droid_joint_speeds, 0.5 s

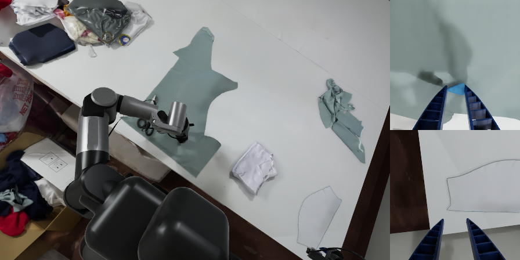R joints 2 -103 26 -55 58 -51 -49, 245 -749 119, 19 -21 -96, 98 10 17, 38. L joints -62 55 -66 -107 -112 -68 77, 374 103 18, 14 -19 -97, 80 60 0, 29. Camera 124 84 1019, 29 -2 -96, 54 -82 18

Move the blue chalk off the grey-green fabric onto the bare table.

[0.00, 0.00, 0.00, 0.00, 0.00, 0.00, 0.00, 0.62, -0.11, 0.08, 0.02, -0.09, 0.12, -0.06, -0.04, 0.85]
